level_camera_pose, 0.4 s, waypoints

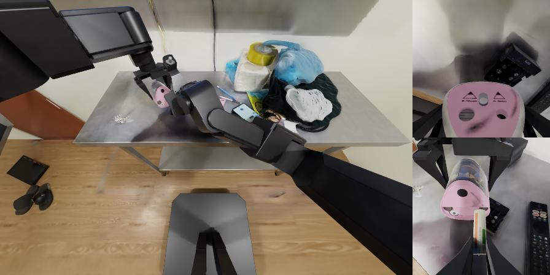R -99 280 315, -49 59 64, 79 -1 61, 13. L -187 317 394, 16 96 -21, 79 0 61, 76. Base. Camera 423, 0 87 50, 100 0 0
R475570329451559564579499561013 L453579348516596479579500561076 B500500500

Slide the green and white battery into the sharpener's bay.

R475573331451556567580499560000 L453579348516596479579500561055
